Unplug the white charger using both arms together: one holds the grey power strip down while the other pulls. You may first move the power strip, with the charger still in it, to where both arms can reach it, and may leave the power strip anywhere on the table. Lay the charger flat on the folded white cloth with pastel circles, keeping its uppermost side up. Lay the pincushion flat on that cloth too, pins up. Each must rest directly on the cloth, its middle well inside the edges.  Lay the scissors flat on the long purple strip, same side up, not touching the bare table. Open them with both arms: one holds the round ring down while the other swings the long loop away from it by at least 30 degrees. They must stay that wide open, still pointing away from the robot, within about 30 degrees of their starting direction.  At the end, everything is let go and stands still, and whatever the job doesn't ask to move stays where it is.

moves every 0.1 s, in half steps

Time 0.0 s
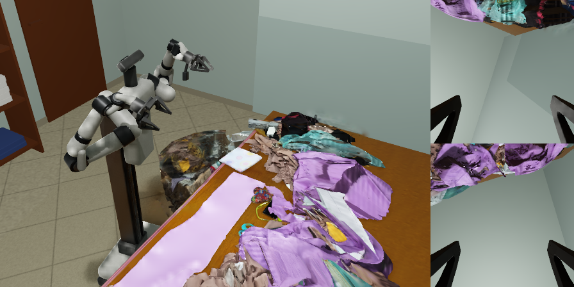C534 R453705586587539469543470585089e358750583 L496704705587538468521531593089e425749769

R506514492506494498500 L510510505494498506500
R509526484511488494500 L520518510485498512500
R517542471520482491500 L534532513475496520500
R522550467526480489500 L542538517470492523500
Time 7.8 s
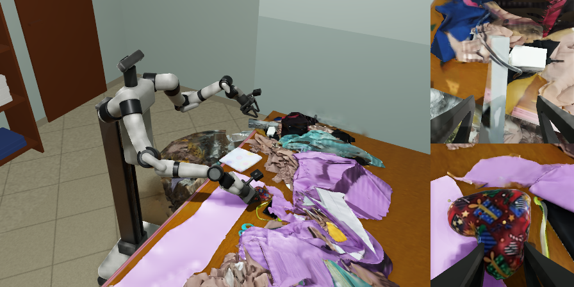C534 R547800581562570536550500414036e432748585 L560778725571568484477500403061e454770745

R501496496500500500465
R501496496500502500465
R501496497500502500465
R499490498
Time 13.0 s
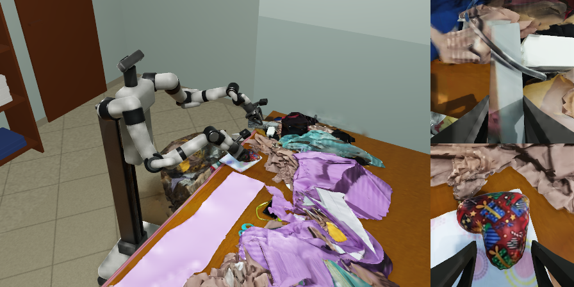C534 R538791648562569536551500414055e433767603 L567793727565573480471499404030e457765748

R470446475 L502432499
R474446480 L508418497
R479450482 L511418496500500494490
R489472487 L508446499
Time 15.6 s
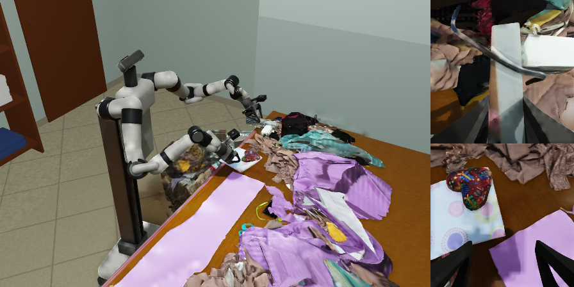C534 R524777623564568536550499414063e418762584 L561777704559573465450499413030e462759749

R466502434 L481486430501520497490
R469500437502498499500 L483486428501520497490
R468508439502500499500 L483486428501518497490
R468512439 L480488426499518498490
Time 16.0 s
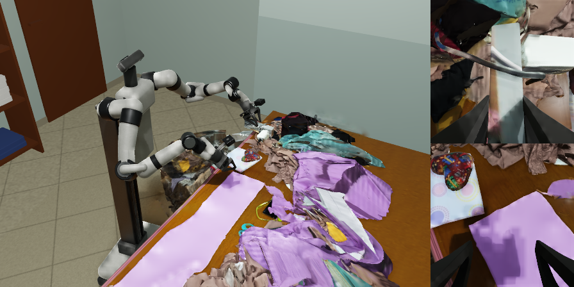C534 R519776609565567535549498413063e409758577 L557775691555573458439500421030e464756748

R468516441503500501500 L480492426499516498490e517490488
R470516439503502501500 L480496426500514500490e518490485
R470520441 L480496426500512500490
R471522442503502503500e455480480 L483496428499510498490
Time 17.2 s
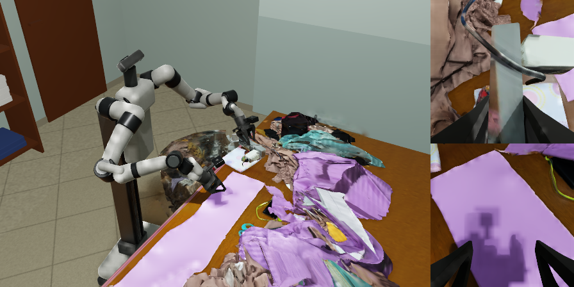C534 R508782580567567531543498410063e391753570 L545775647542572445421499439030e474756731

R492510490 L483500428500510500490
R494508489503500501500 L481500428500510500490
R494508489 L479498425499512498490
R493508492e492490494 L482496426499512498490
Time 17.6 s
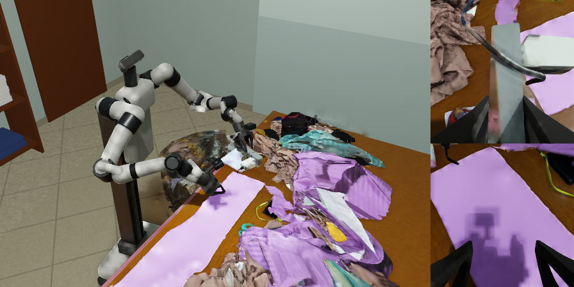C534 R507783578567567531543499410063e390753570 L541776634538573443417500445030e476755722

R492508490e490488495 L481496424499512498490
R493508487500500500500 L481496424499512498490
R495506493 L478496421498512501490
R498506501 L478496421498512501490e506496445
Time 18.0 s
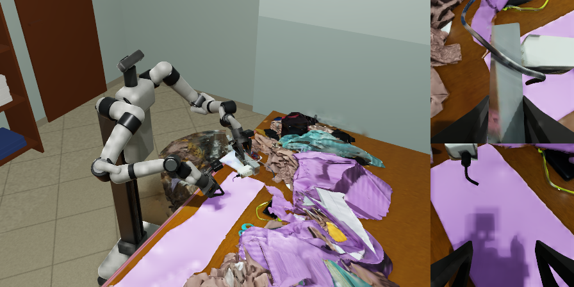C534 R507784576567567530543498410063e389751570 L538776620534573441413500451030e479753714

R499504503 L479504423497512499490
R499502503 L475516424498512501490
L478530440498510501490
L488538453498506501490
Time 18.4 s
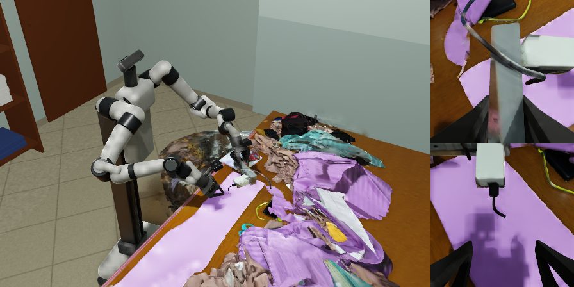C534 R507784576568567531543498410063e389751570 L535781608530572438410500456030e479753706

L492544473
L491542482
L493540492
L494534494
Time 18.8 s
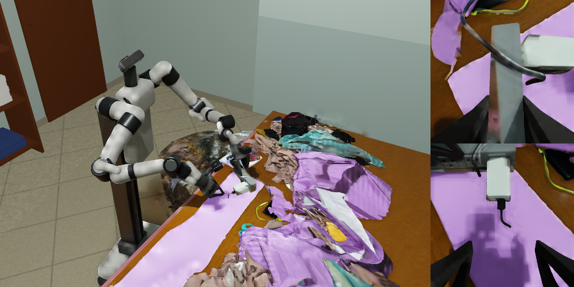C534 R507784576567567531543499410063e389751570 L535788606530573438410500456030e478755705

L494526494
L492524494
L492522494
Re501490496 L492520496
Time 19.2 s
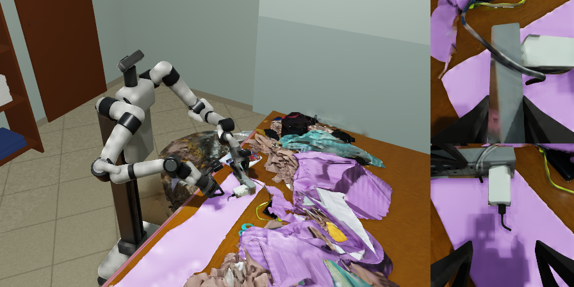C534 R506784576567567531543499410063e388751570 L534792606530572438410500456030e477756705

Re501488496 L494520496
L494518496
L494520496
L492522496
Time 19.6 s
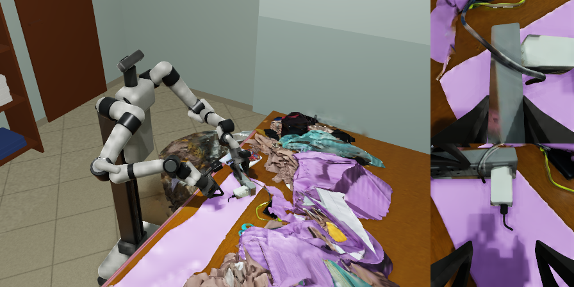C534 R506784576567567532543499410063e388750569 L535793605531571437410500457030e477756705

L492520496
L491518499
L489518500
L489518500
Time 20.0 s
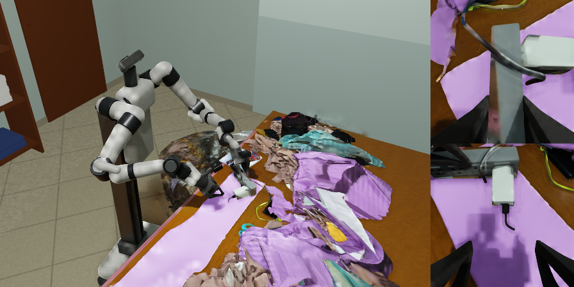C534 R506784576567567532543499410063e388750569 L535793605531571437410501457030e477756705

L489518500
L489518500
L490518501
L490516501
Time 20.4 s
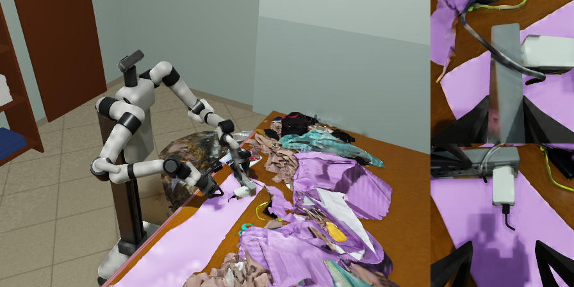C534 R506784576567567532543499410063e389750569 L535793604531571437410501457030e477756704

L490516501
R513508506 L490516501
R526516512 L492516501
R542518517 L492516501
R555514518 L490516501
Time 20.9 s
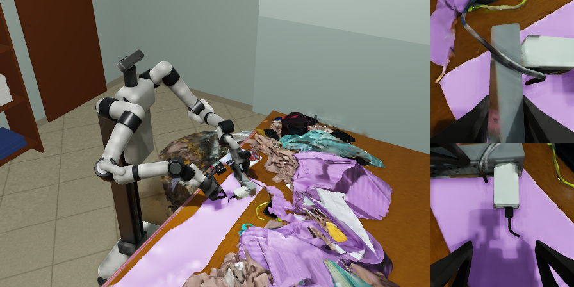C534 R510790579566568532543501410063e393752570 L535793604531571437410501457030e477756704

R561514521 L491516503
R561514523 L492516503
R557514522 L490514501
R555516523499498498500 L491516503
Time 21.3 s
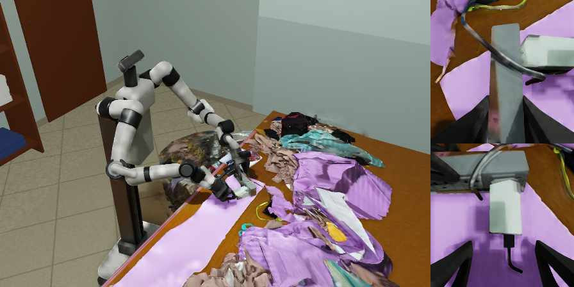C534 R521795583566568532543501410063e403755574 L535793604531571437410501457030e477756704

R547514517 L492516503
R540510516 L492514501
R528504513 L490514501
R519504512 L491516503
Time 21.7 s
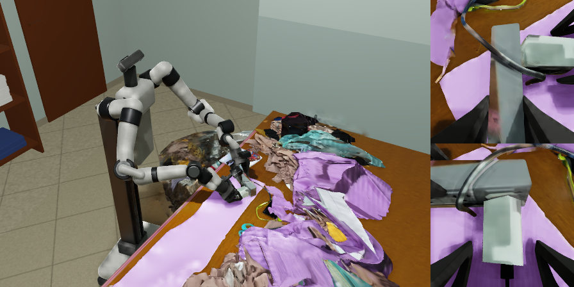C534 R527799585566568531543500410063e409757576 L535793604531571437410501457030e477756704

R511500507499498498460 L492514503
R507496502499498498460 L492514501
R504496501499500498460 L490516501
R502496499499500498464 L492514503
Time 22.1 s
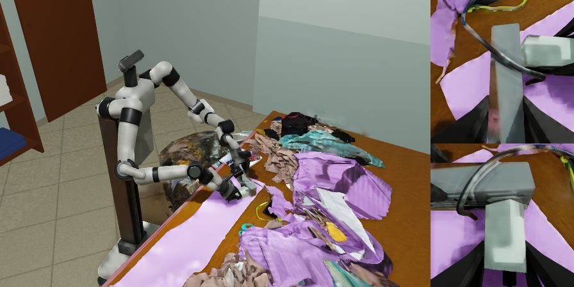C534 R528799586566568532543500410037e409757577 L535793604531571436410501457030e477756704

R503496501499500498464 L492514503
R503496501500498500464 L490514501
R497496497 L494514502
R492496494 L498514505
R480500492 L503514508
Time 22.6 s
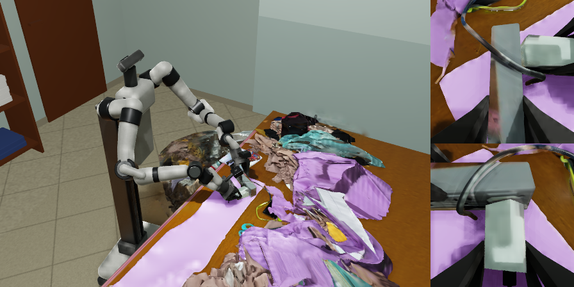C534 R527799585566568532543500410037e409757577 L535793604530570436409500457030e477756704

R477498489 L506514511
R470498487 L508512512
R466498487 L514512516
R460498484 L520514520506496498490
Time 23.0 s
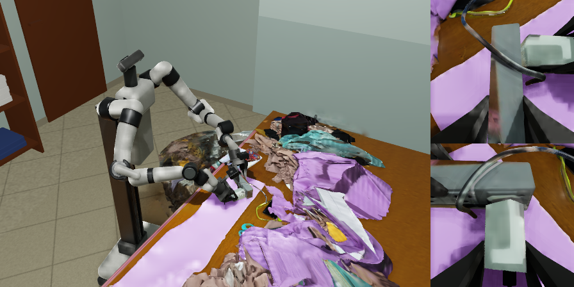C534 R522798582567568531543499410037e404756575 L531793600525570433407497462030e477756704

R457498486 L520518525508494497490
R455492486 L523518530509490497490
R456486484 L515516524508492497490
R471476489e472494493 L507514519506494500490
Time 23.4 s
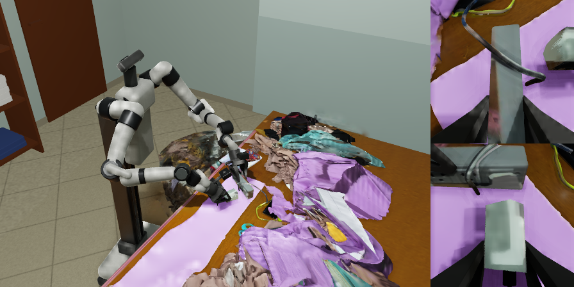C534 R515795578567568531543498410037e397755572 L532793601527570434408499461030e477756704

R485472499e486496497 L504514516504496501490
R493472505 L504514516
R494482506 L504514516
R494482502 L505512515
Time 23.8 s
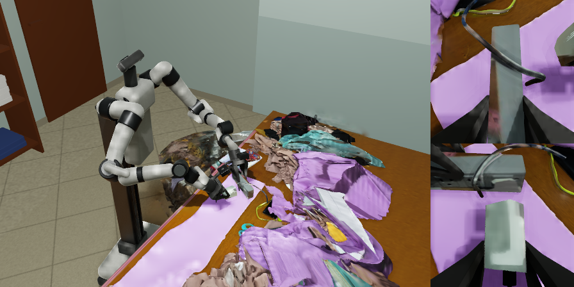C534 R514791578567567531543499410037e396754571 L532793601528570434408499460030e477756704

R494482502 L506510517504496501490
R496482501 L506510517504496501490
R497484503 L506512517504496501490
R496482501 L505512513
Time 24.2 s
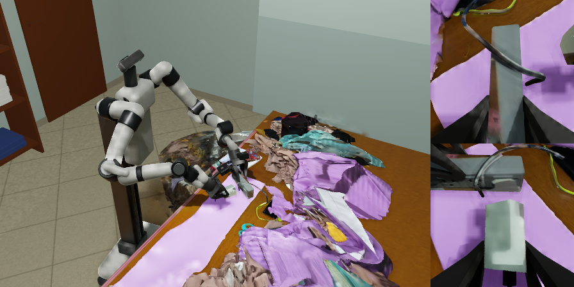C534 R513790578566568532543500410037e395753571 L532793601528570434408499460030e477756704

R499478503 L505512513
R498482501 L505512513
R497490503 L505512513
R497494503 L505510513
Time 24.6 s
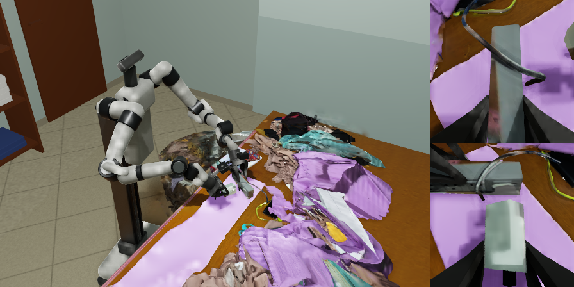C534 R513787578567568531543500410037e395752571 L532793602528570434408499460030e477756704

R497496503 L505512515
R497496503 L505512513
R497496503 L505512513
L505510515
L507512514
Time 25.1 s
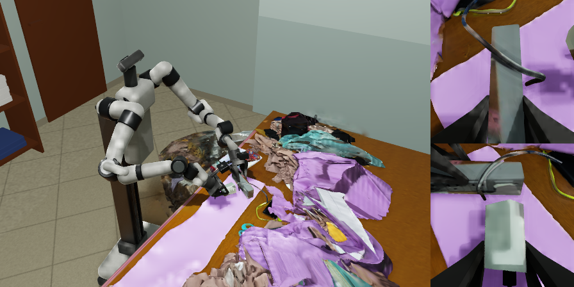C534 R513787578566568532543500410037e395752571 L532793602528570434408500460030e477757704

L505512513
L503504508
L501498502
L501500502503498501528
L501500504503498501528
L501500504503498501525
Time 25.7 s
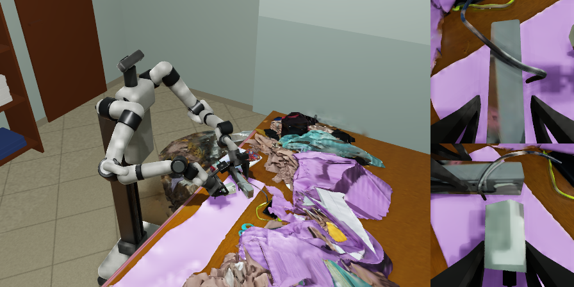C534 R513787578566568532543500410037e395752571 L532794602528572436409500459052e477757703

L504494499500500500507
L504492499
L504490499
L501490497
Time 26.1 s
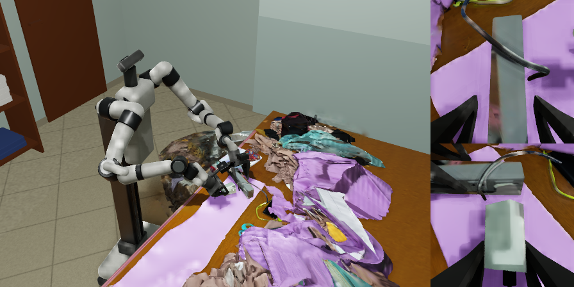C534 R513787578566568532543500410037e395752571 L532795603528572437409500459055e477757703

L501474502
L498456505
L498434513
L503424520
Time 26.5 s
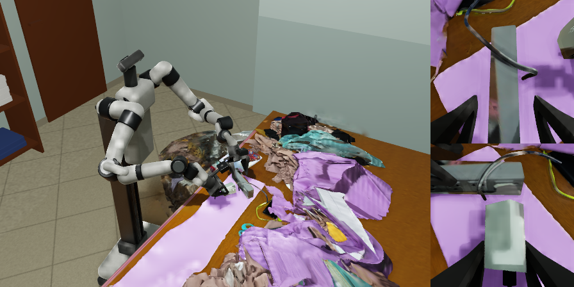C534 R513787578566568532543500410037e395752571 L531787604527572437409499459055e478755705

L505432538497498497500
L505444549
R504492518500498500490 L509466567497496497500
R506484534500496500490 L509484573497496497500e488516562
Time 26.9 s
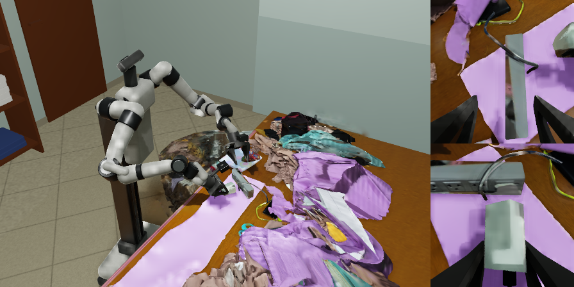C534 R513786579566568532544500410037e396752571 L532776614530569435409500458055e478754713

R509474556499492498490 L509498579495496498500
R510478571501490497490 L509504578
R512482574501490497490 L509504578496498499500
R513484572499490498490 L510498575493498498500
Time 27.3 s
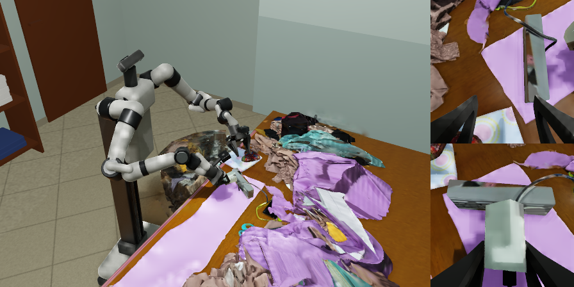C534 R514782593563568538550501414037e399752571 L535775629533567434410500456055e475756726

R515488571497490499490 L508498576493500498500
R516490573499490498490 L506504576495500498500
R515494571499490498490 L508502576495498498500
R515498571497490499490 L507502574495498498500
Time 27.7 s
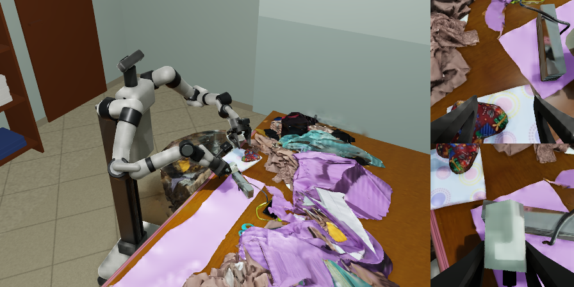C534 R516781608559568543557502418037e405754573 L537774644535563431411501455055e470755740

R515498571497490499490 L505500573495498498500
R517496570499490496490 L505502573496500499500
R517498570499492496490 L502504565496500499500
R515500571497492499490 L503504561496500499500
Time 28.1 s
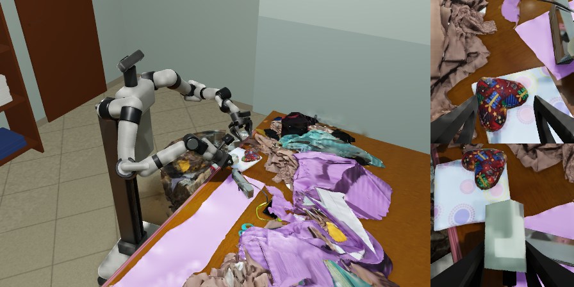C534 R518780623556567548564501423037e411755577 L540774658538560430412500453055e464754750

R515500571499490498490 L498502547496502499500
R519498570499490498490 L500502542496500499500
R518502568497492499490 L499502532
R516500573497492499490 L497502527
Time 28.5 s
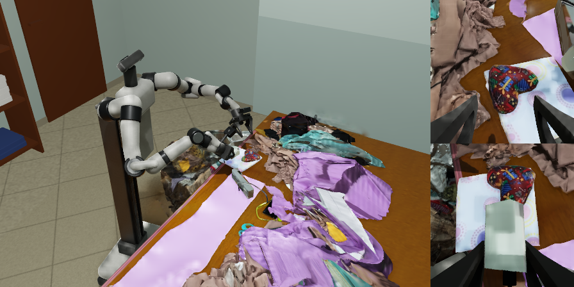C534 R520780638552567552570502429037e419757581 L541774666539559429412500452055e459752756

R516506569499492496490 L497500520
R515518567499492498490 L497498516497502499500
R513540553499494498490 L496498512
R513550542499494496490 L496500512e491488516
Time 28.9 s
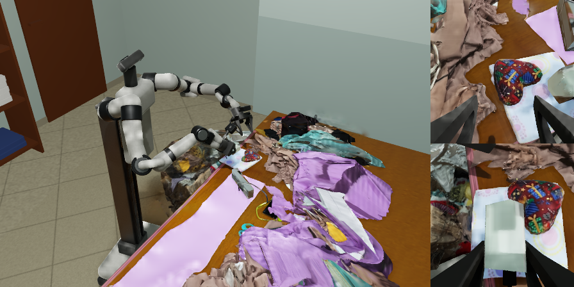C534 R522785650549567555574501433037e424759586 L541774670539558428412500453055e457752759

R509556520 L495498510497502499500e493486515
R505556507 L500496513
R503542501 L498500513
R499534503 L497500510
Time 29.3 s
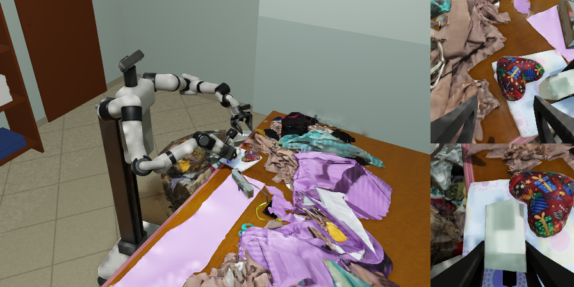C534 R523793651549567555575500434037e423760587 L541774673539557428412500452055e456750761

R499518504500500500514 L498498505
R501510502500500500514
R501508502500502500513 L497498499
R501508502 L497498497
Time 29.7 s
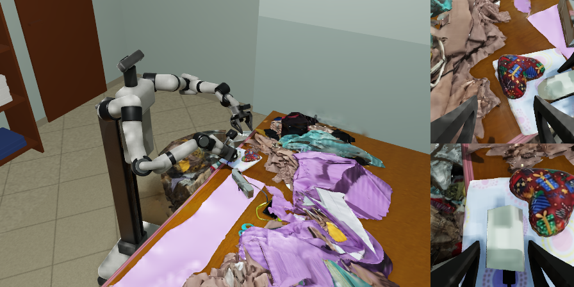C534 R523794651549567555575500433049e423761588 L541774674539557428412500453055e455749761

R501508504 L497498497
R501508502
R500506500
R497492497
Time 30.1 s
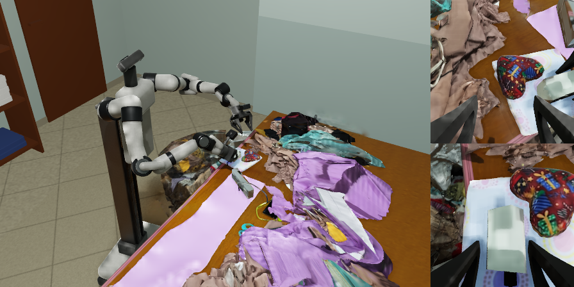C534 R523794652550567555574500433049e423761588 L541774673539557427412500453055e455750761

R494476494
R491456486
R488444485
R494460483
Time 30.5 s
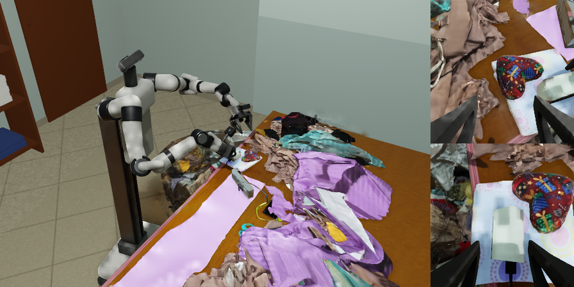C534 R521788651549567555574501433049e422760586 L541774673539557427412500453055e455749761

R493466487
R490468489 Le500488506
R492462488 Le500486506
R495470491 L503502503
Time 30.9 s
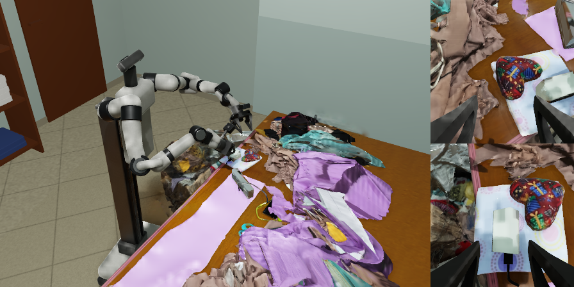C534 R520783649549567555574501433049e422758585 L541773673538557427411500454055e455748762

R495478491 L503500503
R495480493
R495478493
R494478496
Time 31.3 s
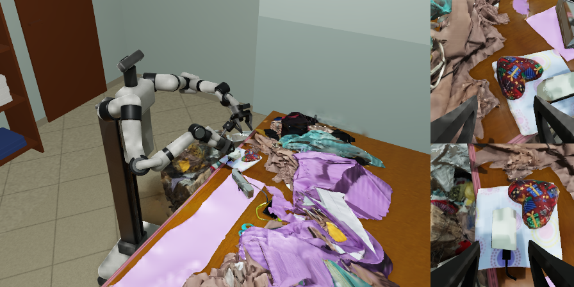C534 R519780647550567555574501432049e422757584 L541773673539557427412500453055e455748762

R494480494
R495482493
R499488496 Le501488504
R497492499 Le501488504
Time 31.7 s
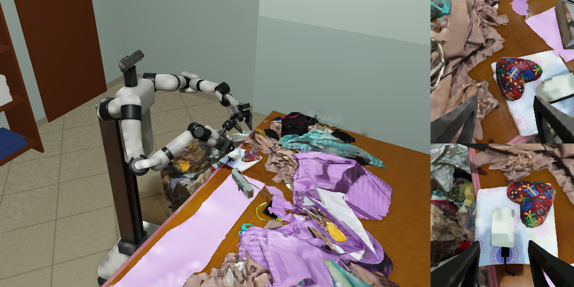C534 R519778647550567554574500432049e422757583 L541773673539556427411500453055e456747762

R498494501
R498494501
R498494501
R498494501
R500494500
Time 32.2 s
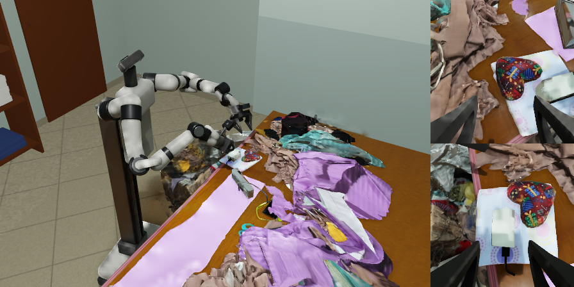C534 R518777647550567555574500432049e422756583 L541773673539556427411500454055e456746762

R500496500
hold
hold
hold
R500498481499502498475
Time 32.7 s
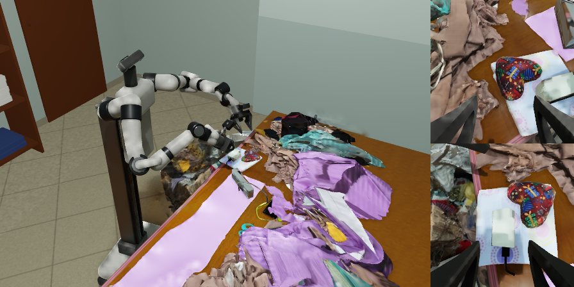C534 R518777646550567555574500432044e421756582 L541773673539556427411500454055e456746762

R501498461501506497475
R504500439503512497486 L493500481497500499460
R502502435504514499500 L485498465497504499460
R499506432504514499500 L476496445497508499460
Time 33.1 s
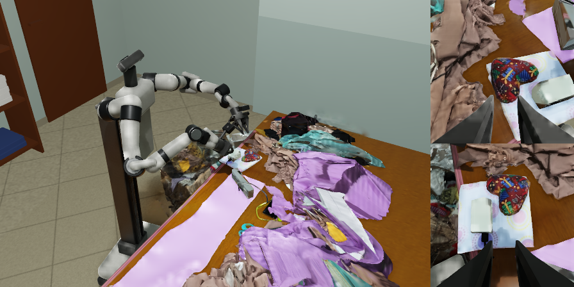C534 R520775634556566551568499427023e417756579 L539774670537556426411499454013e457747761

R501504432503514497500 L474490433499508496478
R501504432504514499500 L470488428497508497500
R499506432504512499500 L471490430497510497500
R501504432505512496500 L471490432499510496500e521510471
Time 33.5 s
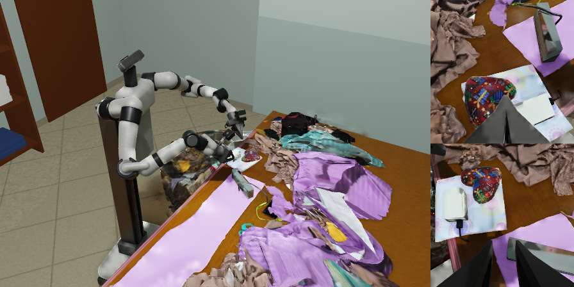C534 R520774619562563546560499420023e411756576 L533774656533554423409499459000e460751756

R500506430503514497500 L471490430499508496500
R499508432504514499500e472494487 L472488429499508496500
R501508432504514499500e474494488 L472488429497510497500
R505508426501516497500 L471490430497510497500
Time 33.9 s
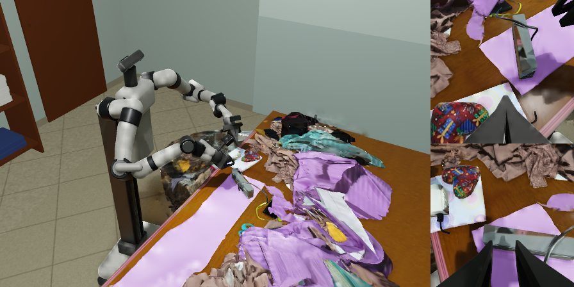C534 R521772607568560542554499416023e406755574 L527773642529553420406499466000e464754749

R506512421502518499500 L474492433499508496500
R503512427502518499500 L474498433499508498500
R505512424501518497500 L476498434499508498500e523506458
R505514426501518497500 L474498433499508498500e522504456
